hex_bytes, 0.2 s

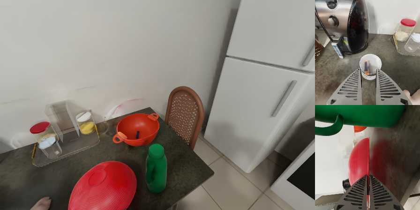R -123 610 186, -77 19 61, 15 98 -12, 3. L -734 504 123, -40 72 56, 81 -1 59, 41. Base. Camera 679, 0 53 85, 100 0 0

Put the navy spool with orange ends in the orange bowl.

800800800800800800FFF7FE7ED81380A803800A49800800800
